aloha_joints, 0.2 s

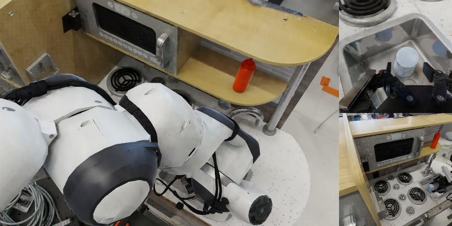R joints -17 74 -12 -85 78 125 28, 575 -152 -31, 29 62 -73, 91 -42 0, 66. Camera 215 -306 897, 44 30 -84, 56 -83 0
[-0.296, 1.284, -0.215, -1.491, 1.355, 2.184, 0.485, 0.76]

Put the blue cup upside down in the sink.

[-0.289, 1.085, -0.281, -1.667, 1.302, 2.105, 0.489, 0.75]
